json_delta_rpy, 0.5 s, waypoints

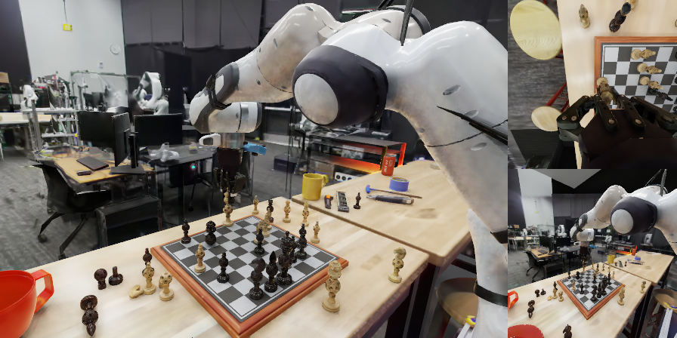R 683 -24 110, 0 0 -100, -100 1 0, 27. Camera 28 472 418, 72 -65 -25, -66 -75 5

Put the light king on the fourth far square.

{"arm": {"position": {"x": -5.8, "y": 5.4, "z": 49.1}, "rotation": {"roll": -0.1, "pitch": 0.4, "yaw": 0.0}, "grip": 0.00}}
